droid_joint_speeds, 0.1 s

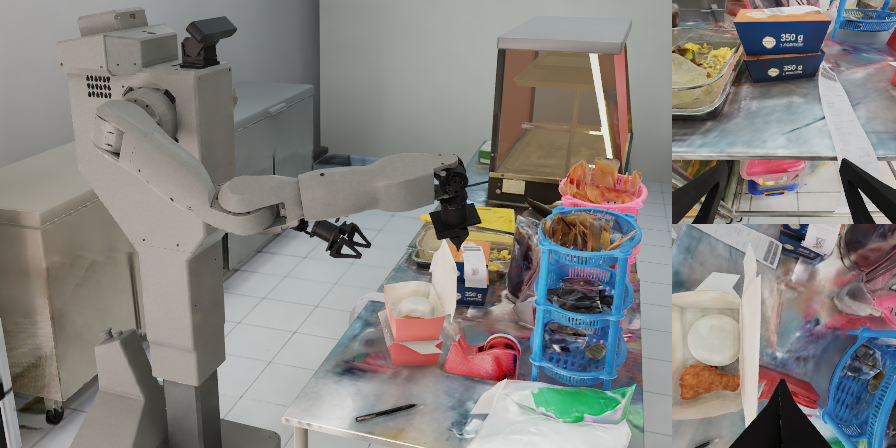R joints -73 -22 61 53 5 1 86, 785 -69 272, 2 42 -91, 89 41 21, 0. L joints -31 4 4 -127 5 27 0, 445 253 91, 93 1 -36, 1 -100 0, 89. Torso joints -240. Base. Camera 1115 -1681 917, -34 88 -34, 93 36 0

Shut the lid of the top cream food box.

[0.20, -0.37, 0.32, 0.59, -0.22, -0.31, -0.18, 1.00, 0.00, 0.00, 0.00, 0.00, 0.00, 0.00, 0.00, 0.01, 0.000, 0.000, 0.000, 0.03]
